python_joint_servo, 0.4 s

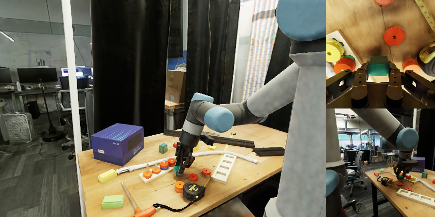R joints -202 -90 130 -130 -72 91, 452 49 40, 11 29 -95, -92 39 1, 32. Camera 6 459 441, 78 -58 -25, -60 -80 -1
arm.servo_j([-3.517, -1.564, 2.262, -2.268, -1.253, 1.595])
arm.gripper.move(0.032)

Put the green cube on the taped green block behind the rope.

arm.servo_j([-3.520, -1.620, 2.199, -2.155, -1.253, 1.594])
arm.gripper.move(0.000)
